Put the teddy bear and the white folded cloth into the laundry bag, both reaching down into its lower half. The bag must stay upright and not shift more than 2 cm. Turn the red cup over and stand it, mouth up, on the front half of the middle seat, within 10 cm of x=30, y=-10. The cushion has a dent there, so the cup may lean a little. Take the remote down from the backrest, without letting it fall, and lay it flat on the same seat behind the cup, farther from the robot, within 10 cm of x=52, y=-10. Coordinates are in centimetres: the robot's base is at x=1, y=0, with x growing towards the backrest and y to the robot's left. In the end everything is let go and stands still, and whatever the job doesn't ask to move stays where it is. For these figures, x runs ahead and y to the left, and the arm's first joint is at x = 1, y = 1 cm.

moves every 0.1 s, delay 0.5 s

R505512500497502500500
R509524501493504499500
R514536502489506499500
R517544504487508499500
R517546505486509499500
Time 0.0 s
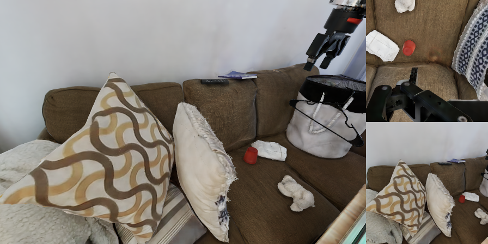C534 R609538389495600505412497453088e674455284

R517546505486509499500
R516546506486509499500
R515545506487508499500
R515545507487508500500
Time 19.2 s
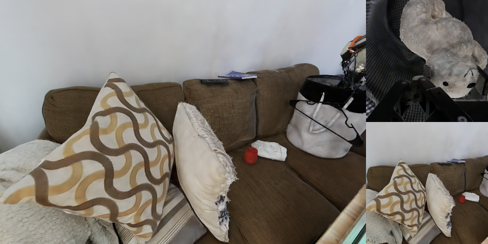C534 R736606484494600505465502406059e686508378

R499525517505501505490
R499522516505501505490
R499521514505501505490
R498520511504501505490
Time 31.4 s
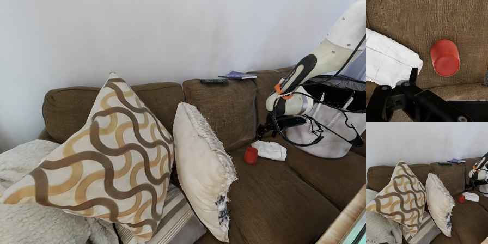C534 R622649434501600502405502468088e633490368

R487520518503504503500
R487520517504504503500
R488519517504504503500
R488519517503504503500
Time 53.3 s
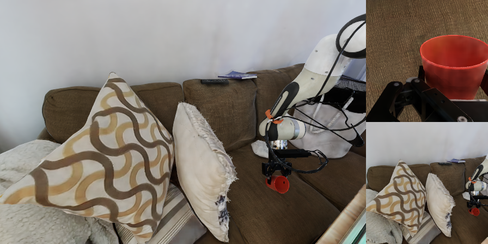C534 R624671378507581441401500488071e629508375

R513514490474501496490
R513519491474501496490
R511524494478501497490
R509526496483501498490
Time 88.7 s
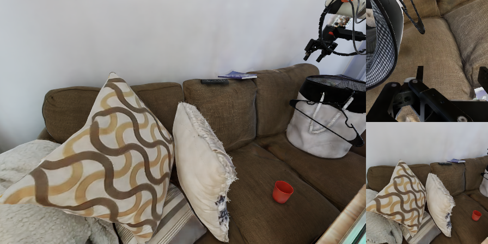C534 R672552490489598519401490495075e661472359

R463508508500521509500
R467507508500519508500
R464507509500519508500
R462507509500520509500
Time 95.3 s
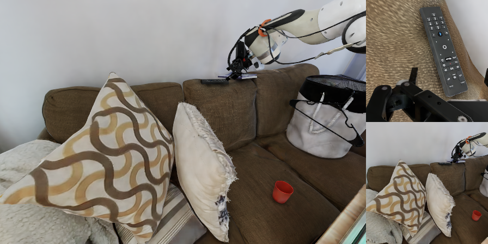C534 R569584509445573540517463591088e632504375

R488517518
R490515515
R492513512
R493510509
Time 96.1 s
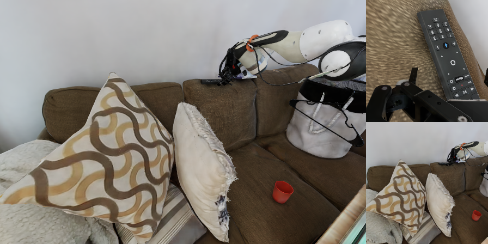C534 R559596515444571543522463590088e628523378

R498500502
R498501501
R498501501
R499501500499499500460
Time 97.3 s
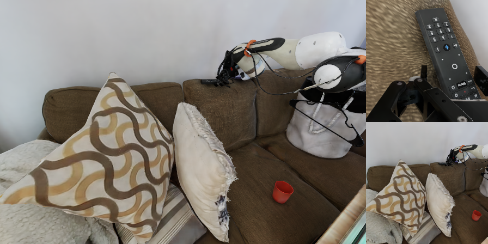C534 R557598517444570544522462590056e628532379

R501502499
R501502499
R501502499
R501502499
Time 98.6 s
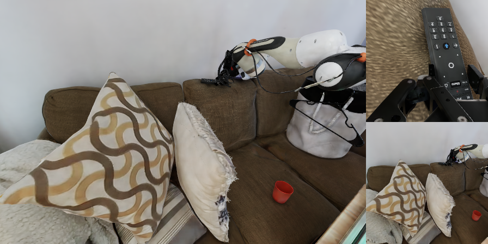C534 R558598516444571544522462590048e628528379

R510476475
R507485483
R505489490
R503489495
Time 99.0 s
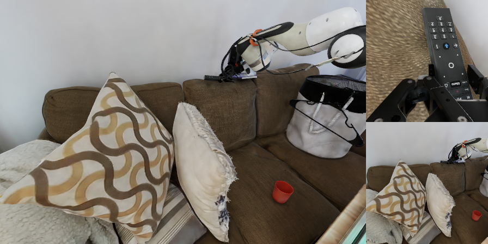C534 R562589511444570544522462590048e629512376

R502487498
R501486499
R501489499
R501493499
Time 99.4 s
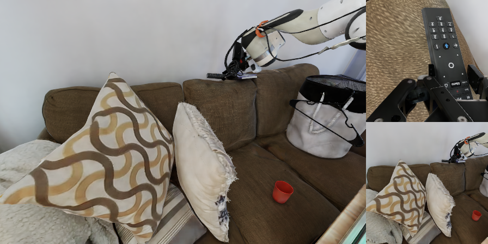C534 R565585505444572542521463591048e631501373

hold
R500502501
R500503502
R499503502
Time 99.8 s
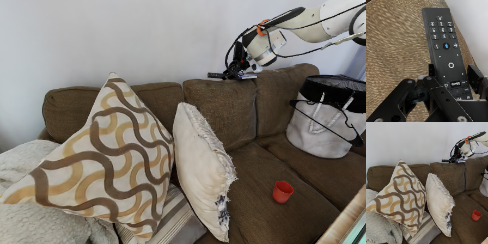C534 R565582504444571543522462590048e631498372

R499502502
R499501503
R499501503
R499501503
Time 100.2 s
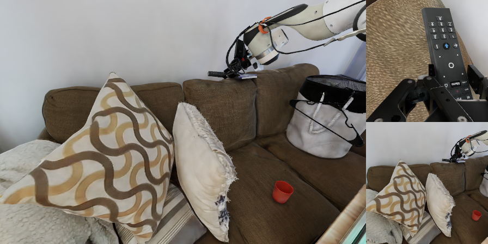C534 R565582503444570543522462590048e632497371

R499501503
R499501503
R499501503
R499501503
R499500503
R499500502
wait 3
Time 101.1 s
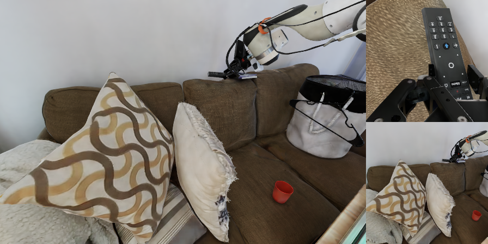C534 R565582503444571543522462590048e632497371

hold
hold
R508503490498497500490
R515507480498494500490
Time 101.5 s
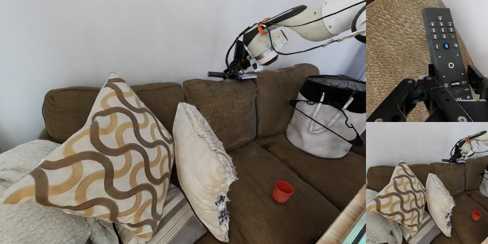C534 R565582504444570544522462590048e632498372

R524512469496490500490
R530513458495488501490
R531510452494487501490
R531506447493486501490
R530505443493485501490
R530505440493485501490
R521502450494489501490
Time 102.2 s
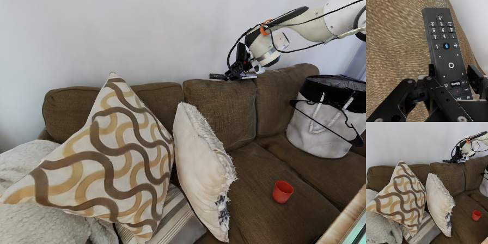C534 R570587502442571541517462591048e635496372

R521505450494489501490
R521508449495489501490
R524512447494488501490
R526516446494488501490
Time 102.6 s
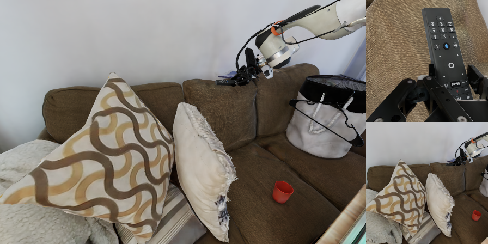C534 R579591492438572531506465594048e642491372

R527519447494488501490
R525519449495489501490
R522522450495490501490
R520525452495490502490
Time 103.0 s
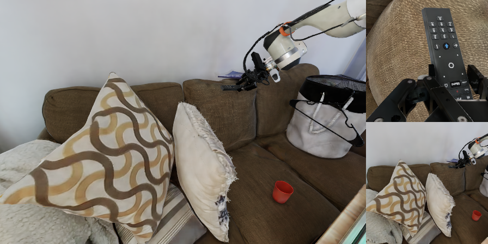C534 R585595483436573523497468595048e646487370

R518526454495491502490
R516529457495492502490
R515533460496493502490
R513536462496493502490
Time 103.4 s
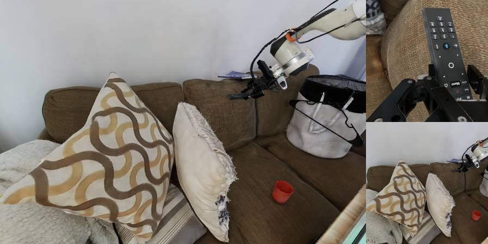C534 R593604473435574514488471595048e650486370

R509526470496495502490
R509526471496495502490
R509527471497495502490
R511532468497494502490
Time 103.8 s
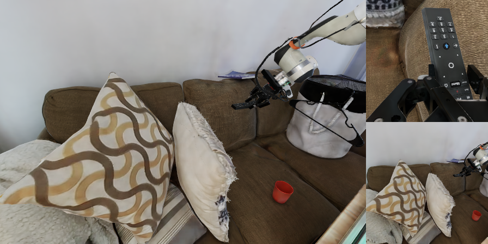C534 R598613464434575507481474594048e652487371

R509524472497495502490
R510527472497495502490
R511528472497495502490
R512532469496495502490
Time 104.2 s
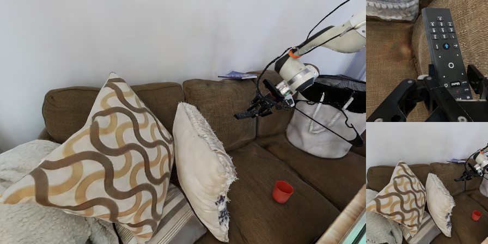C534 R602623458435576503476475594048e654490373

R509524474496496502490
R509527474497496502490
R510529474497496502490
R511534473497495502490
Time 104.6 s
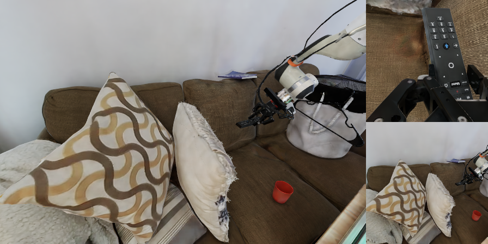C534 R605633452435576499471476593048e655494376

R509526478497496502490
R508530480498497502490
R508532482498497502490
R508538482498497502490
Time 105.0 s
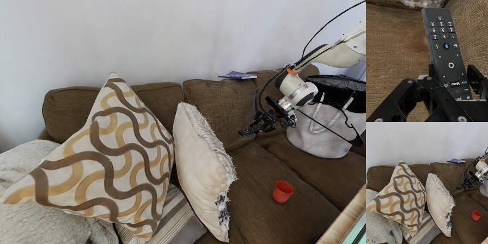C534 R608643446435576496468478592048e656499378

R506529486498498501490
R506533488
R506536489499498501490
R506540489
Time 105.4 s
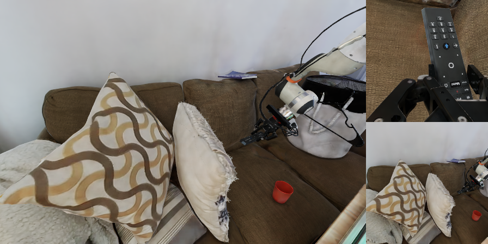C534 R611652441435575492465479591048e658505381

R506546489
R506546491
R504542493
R503536496e499533504
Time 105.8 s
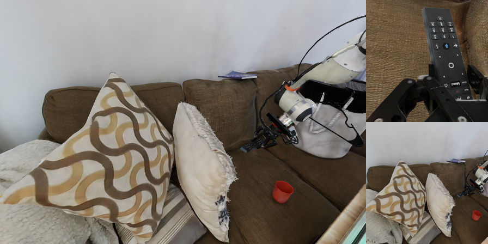C534 R612661437435575490464480591048e659511383

R502529497
R502523498
R503518498
R503515497
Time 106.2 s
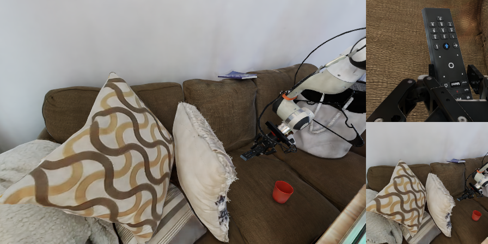C534 R614675434435575489462481591048e659522385

R503512497
R503509496
R503509496
R503509496
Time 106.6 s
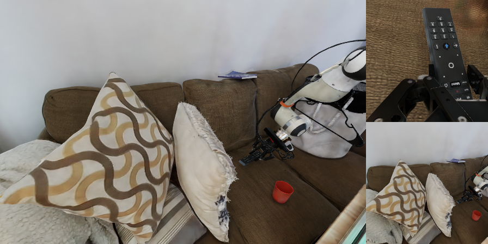C534 R614682434434574489463480591048e660529386

R503510495
R503508495499499499524
R503505495499499499524
R503503495499499499524
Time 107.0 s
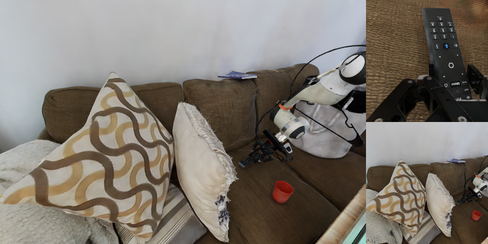C534 R614686434434574490463480591048e660533386

R503501495499499499518
R503502494499499499508
R503502493
R503502493
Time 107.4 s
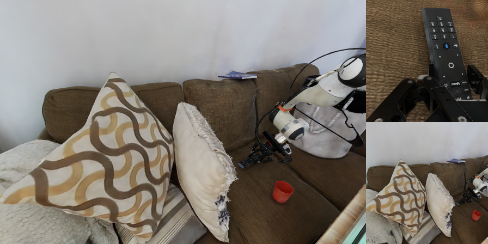C534 R614688434434574490463480591054e660535386

R502501493
R501500494
R499499495
R499498497
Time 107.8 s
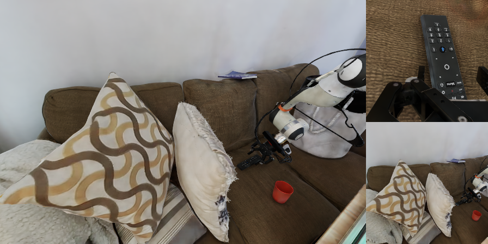C534 R614688435434574490463479591072e660535386

R500497498
R500497499
R500496500
R500496500
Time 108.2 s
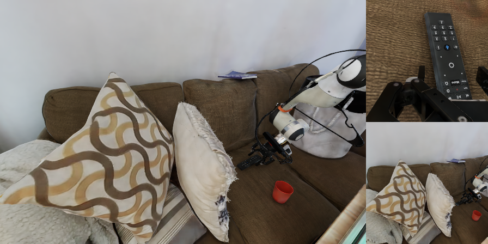C534 R615689433435575489463480591071e659536386

R500496500
R500496500
R500497500
R500498499
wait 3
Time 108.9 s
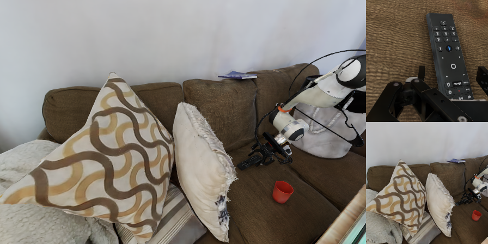C534 R615689433435575489462480591071e659535386

hold
hold
R502493501
R504485502
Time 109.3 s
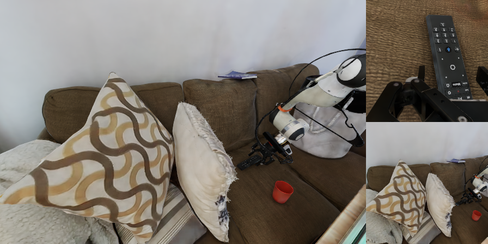C534 R615688433435575489462481591071e659534386

R506471502500500499500
R508459502500500497500
R509446500500500494517
R509437498500500492517
R509430496500501488514
R509427495501501484505
R509427493501501481500
